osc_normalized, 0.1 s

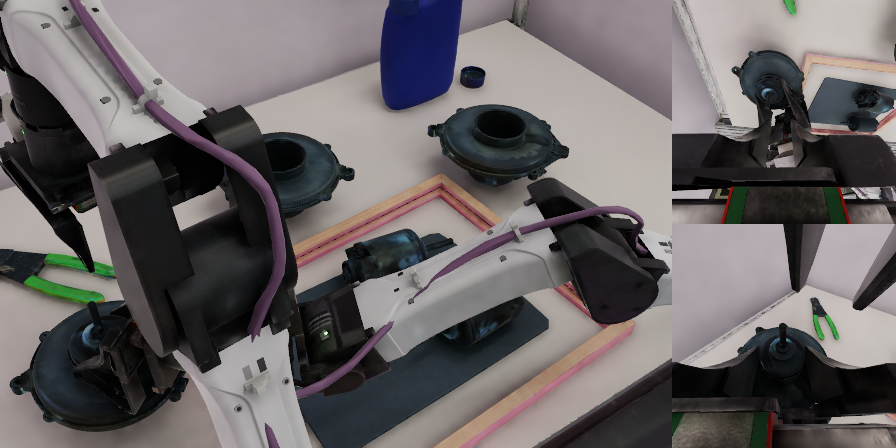R 340 356 100, 77 64 -4, 64 -77 1, 72. L 358 330 204, 14 2 -99, 17 -99 0, 32. Camera -191 418 705, 62 -39 -68, -53 -85 0

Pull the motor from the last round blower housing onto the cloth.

[-0.012, -0.017, -0.002, 0.000, 0.007, -0.072, -0.30, 0.000, 0.000, 0.000, 0.000, 0.000, 0.000, 0.28]
